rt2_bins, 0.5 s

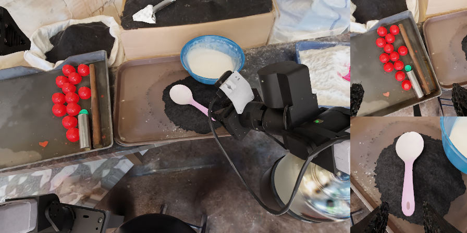R 303 -35 98, 41 63 -66, 83 -55 -1, 37. L 276 361 316, 49 2 -87, 1 -100 -2, 94. Camera 54 2 551, 43 14 -89, 15 -99 -8

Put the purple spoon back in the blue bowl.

0 134 135 110 129 128 129 152 128 128 128 128 128 128 0
